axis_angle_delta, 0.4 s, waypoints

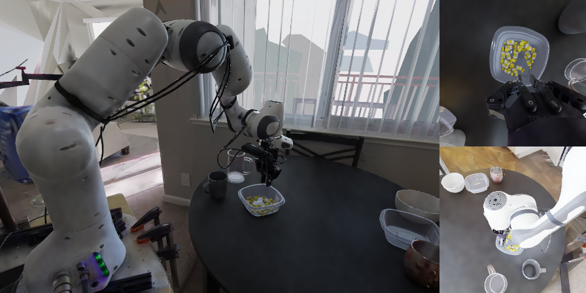R 662 59 101, -2 0 -100, 4 100 -1, 29. Camera 21 -518 611, 53 76 -38, 82 -57 1

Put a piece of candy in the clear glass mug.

position: -4.8 -1.8 -4.1; rotation: -0.56 0.09 -0.82 23.7; gripper: 2.4
